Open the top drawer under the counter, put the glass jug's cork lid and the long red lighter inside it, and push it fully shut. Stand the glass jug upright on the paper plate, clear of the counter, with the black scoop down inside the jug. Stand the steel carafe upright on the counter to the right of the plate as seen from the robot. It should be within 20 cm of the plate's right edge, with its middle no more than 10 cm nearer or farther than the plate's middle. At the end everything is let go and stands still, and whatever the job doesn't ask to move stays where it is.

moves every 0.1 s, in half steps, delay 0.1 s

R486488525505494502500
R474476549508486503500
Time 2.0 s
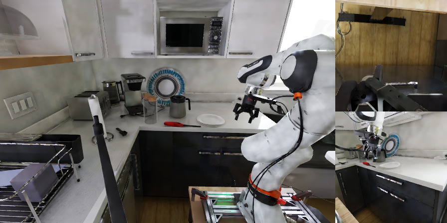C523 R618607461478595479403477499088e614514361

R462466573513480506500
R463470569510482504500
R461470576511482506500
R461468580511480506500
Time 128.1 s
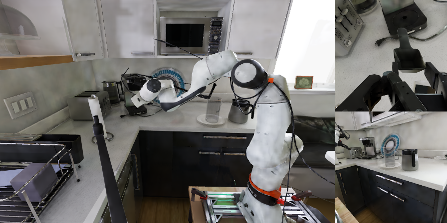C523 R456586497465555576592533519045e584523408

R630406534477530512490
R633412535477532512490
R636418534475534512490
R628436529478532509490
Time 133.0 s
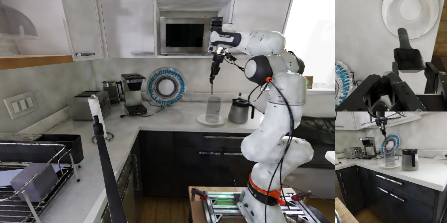C523 R584550535485597518496518402045e609518409

R504502500
hold
hold
hold
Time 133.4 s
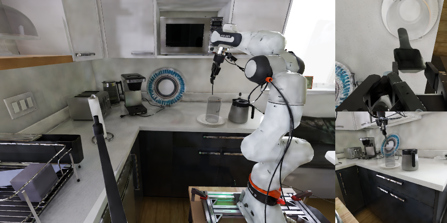C523 R585550535485597517496517402044e609518409

hold
hold
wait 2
R508528503496498500490
R514558507493498499490
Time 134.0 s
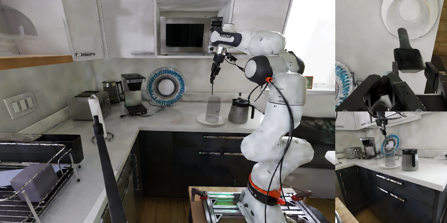C523 R584550535485597517496517402044e609518410

R514564509493500499490
R517580510490500497490
R519586510493500499490
R518572508495500498490
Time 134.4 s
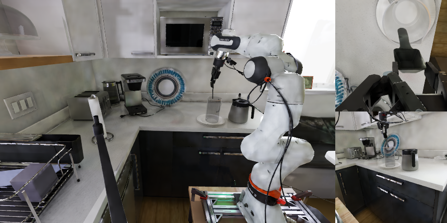C523 R586559536485598512496511401044e610520412

R521578509497500497490
R521582509497500497490
R520570507
R522578506497500497490
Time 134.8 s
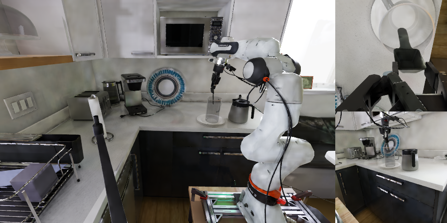C523 R588571538485599507496506400044e610521415

R526584505494500496490
R521566504
R523570504497500497490
R525568503499500496490
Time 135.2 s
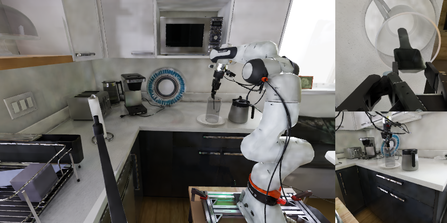C523 R591581538485599502496501400044e611522417

R522556502
R520554501500500496490
R516548498
R516546498500498496490
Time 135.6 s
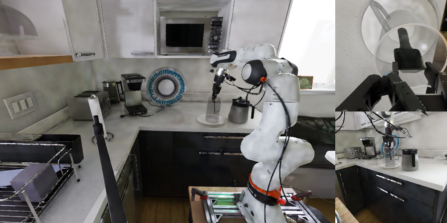C523 R593589539485599499496499400044e611523419

R514540497
R513534499
R511530500505500496490
R510528498505500496490
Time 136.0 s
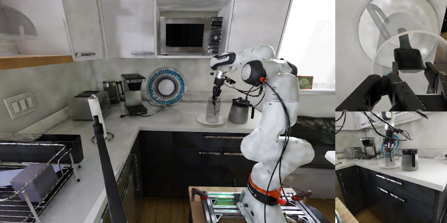C523 R594594539485599498497497400044e612524420

R510528498505500496490
R507528497505500496490
R507524497505500496490
R507518497505498496490
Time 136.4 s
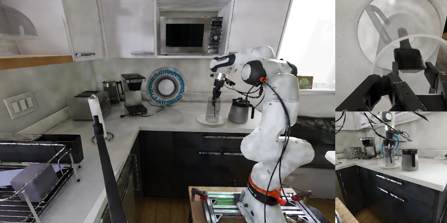C523 R594597539485599498496497400044e612524420

R507512497505498496490
R508510499505500496490
R508508499505500496490
R508508499505500496490
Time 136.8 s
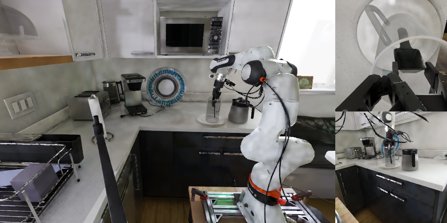C523 R594598539485599498497497400044e612524420

R507506495
R506502493
R503498492
R501494493
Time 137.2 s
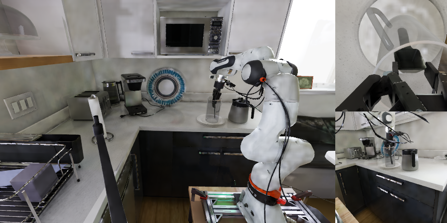C523 R595600539486599499496499400044e612524420

R502494495
hold
hold
hold
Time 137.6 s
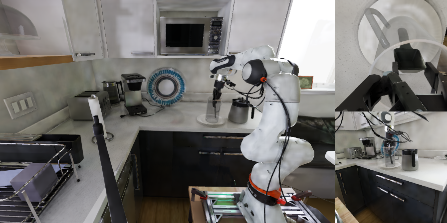C523 R595599538487599500497499400044e611523418

R499504503
R499502503
R499502503
R499502503
R499502503
R499502503
R499502503
R499502503
R499502503
R499502503
R499502503
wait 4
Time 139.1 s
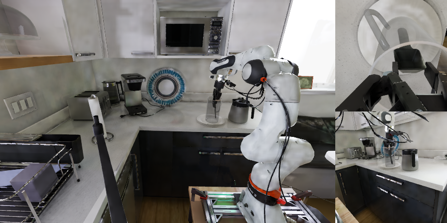C523 R595600538487599500497499400044e611523419

R499498503500500500514
R499498503500500500509
R499498503500500500509
hold
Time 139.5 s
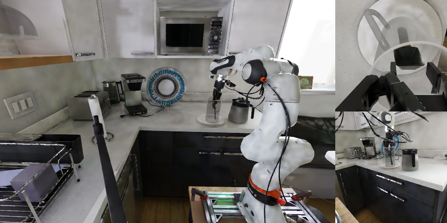C523 R595600538487599500497499400052e611523419

hold
hold
hold
hold
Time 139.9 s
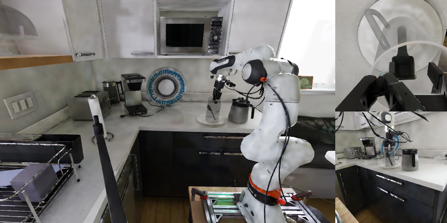C523 R595599538487599500497499400053e611523419

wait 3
R499496498
R501492497
R506456498
R511424496
R510398470498500501508
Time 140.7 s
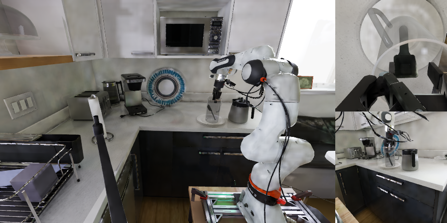C523 R595597539487599501497500400053e611523419

R512388448498500501508
R507404422498502501519
R501424405498502501513
R497444400496502501511
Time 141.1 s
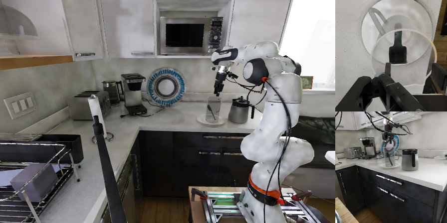C523 R596582535488599501498501400068e611521415

R495468412
R495480418497502503513
R494486425498502505513
R493488428498502505511
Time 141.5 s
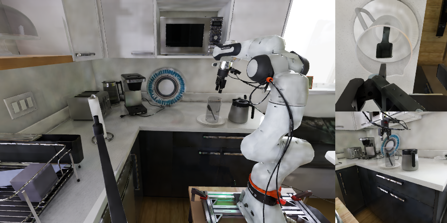C523 R596575527489599501498501400081e610517407

R493488434496502506500
R493490438496502506500
R493492445497502508500
R493494449499502507500
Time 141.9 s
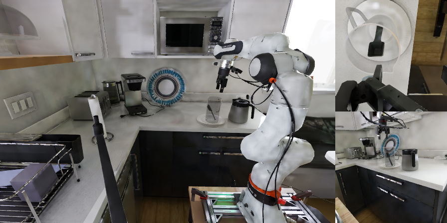C523 R595573521490599501498500400088e610515401

R493494451499502507500
R494492453499502507500
R495492455499502507500
R495496461499502507500
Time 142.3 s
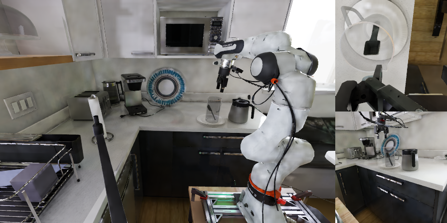C523 R595572518490599501498501400088e610515399

R497498465496502506500
R496502469496502506500
R497502471497502508500
R496502474499502507500
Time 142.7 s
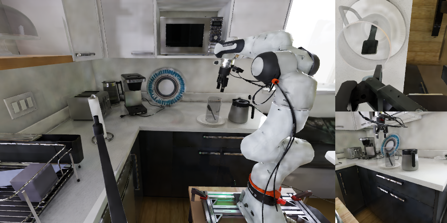C523 R595572517490599501498500400088e609514397

R496502474499502507500
R497500477
R500498483
R500498489
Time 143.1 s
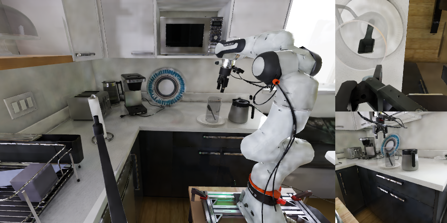C523 R594572514487599500497499400088e609514395

R500500496
hold
R500502504
R500502506
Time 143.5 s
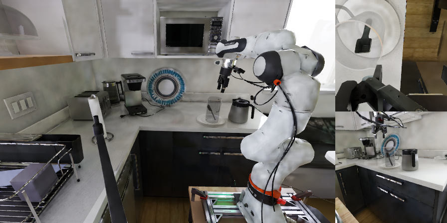C523 R594572513487599500496499400088e609513393

R501500508
R501500508
R500500506
R499500507
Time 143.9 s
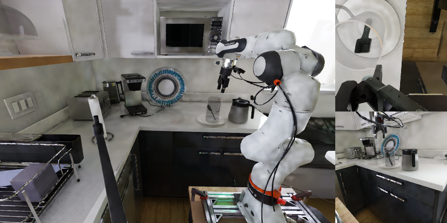C523 R594572513487599500497499400088e609513393

R499500507
R499500507
R499500507
R499500507
R498500505
R500500504
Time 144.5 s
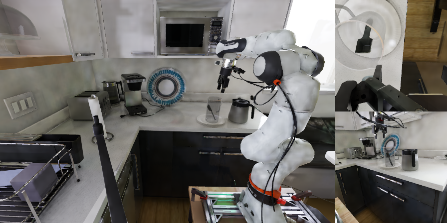C523 R595572513487599500497500400088e609513393

hold
hold
hold
hold
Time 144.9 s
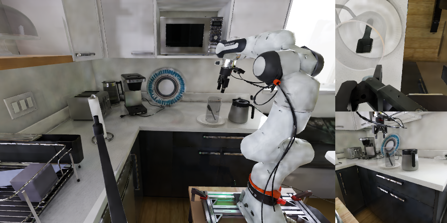C523 R595572514487599500497500400088e609514394

hold
hold
hold
hold
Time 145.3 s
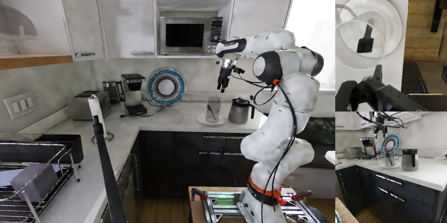C523 R595572514486599500497500400088e609514394

hold
hold
hold
hold
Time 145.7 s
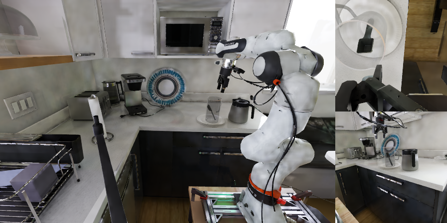C523 R595572514486599500497500400088e609514394

hold
hold
hold
hold
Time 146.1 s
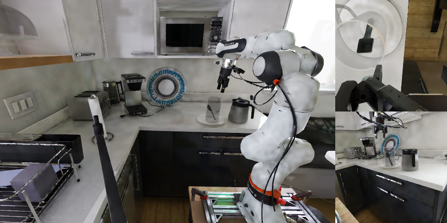C523 R595572514486599500497500400088e609514394

done
